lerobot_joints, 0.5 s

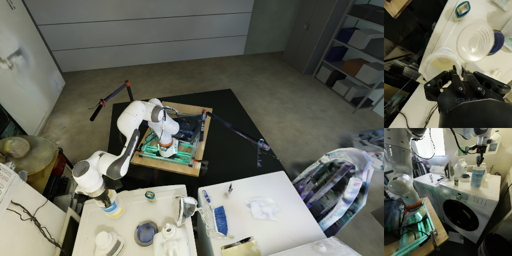R joints -8 16 -1 -85 1 102 27, 646 -85 220, -1 1 -100, 59 80 0, 18. Camera 948 446 1206, -69 -16 -71, -22 97 0
{"j1.pos": -7.7, "j2.pos": 16.2, "j3.pos": -0.5, "j4.pos": -85.3, "j5.pos": 1.2, "j6.pos": 102.4, "j7.pos": 27.0, "grip.pos": 21}

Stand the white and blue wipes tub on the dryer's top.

{"j1.pos": -6.3, "j2.pos": 6.2, "j3.pos": 0.3, "j4.pos": -86.0, "j5.pos": 0.4, "j6.pos": 94.0, "j7.pos": 21.2, "grip.pos": 0}
